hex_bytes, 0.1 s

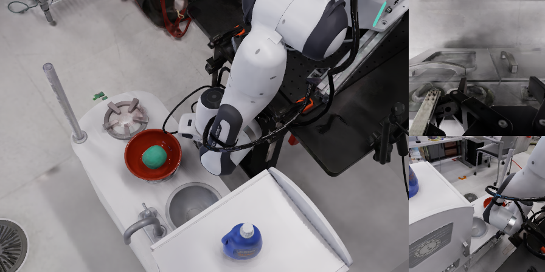R 9 1430 666, -4 100 -1, 58 1 -82, 88. Camera 1381, 0 89 46, 100 0 0

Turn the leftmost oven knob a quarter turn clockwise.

80482680179B7FC802000
